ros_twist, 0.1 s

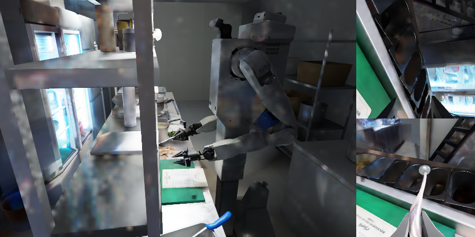R 371 -126 210, 87 48 -10, 48 -88 -2, 12. L 387 111 179, 96 -16 -22, 19 -22 96, 34. Camera 472 1241 856, -9 -94 -34, -100 10 0

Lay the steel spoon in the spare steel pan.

right_twist: {linear: {x: 0.001, y: 0.068, z: -0.041}, angular: {x: 0.04, y: 0.00, z: 0.04}}
right_gripper: {position: 0.000}
left_twist: {linear: {x: 0.036, y: -0.106, z: 0.022}, angular: {x: -0.01, y: -0.03, z: -0.11}}
left_gripper: {position: 0.035}
